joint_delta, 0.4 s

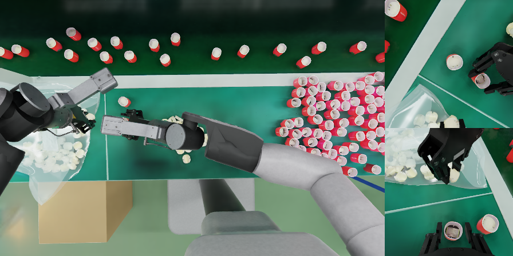R joints 34 -6 -75 -75 26 41 7, 300 317 37, 16 73 -66, 98 -21 0, 38. L joints -87 86 109 -108 -23 52 -55, 313 409 75, -1 1 -100, -82 -57 0, 24. Camera 281 117 731, 0 -1 -100, -1 -100 1

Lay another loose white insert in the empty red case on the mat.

R515546508403545563471499 L501511500493493486509494
